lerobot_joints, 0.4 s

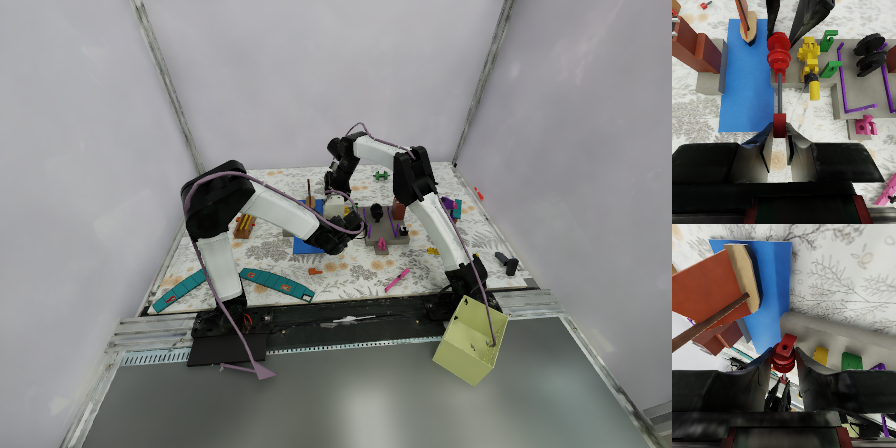R joints 31 147 136 -67 -19 34, 402 29 62, 2 41 -91, -1 -91 -41, 35. L joints -68 94 46 -9 -52 -50, 238 34 66, 86 -2 -51, -2 -100 0, 20. Camera -381 67 707, 73 -6 -69, -8 -100 0
{"right_j1.pos": 30.8, "right_j2.pos": 146.5, "right_j3.pos": 136.5, "right_j4.pos": -66.7, "right_j5.pos": -19.0, "right_j6.pos": 33.6, "right_grip.pos": 41, "left_j1.pos": -68.1, "left_j2.pos": 94.4, "left_j3.pos": 46.2, "left_j4.pos": -8.8, "left_j5.pos": -51.7, "left_j6.pos": -50.4, "left_grip.pos": 23}

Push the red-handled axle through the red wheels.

{"right_j1.pos": 30.8, "right_j2.pos": 146.7, "right_j3.pos": 136.5, "right_j4.pos": -66.7, "right_j5.pos": -19.0, "right_j6.pos": 33.6, "right_grip.pos": 0, "left_j1.pos": -66.8, "left_j2.pos": 94.9, "left_j3.pos": 46.4, "left_j4.pos": -7.0, "left_j5.pos": -50.8, "left_j6.pos": -48.2, "left_grip.pos": 0}
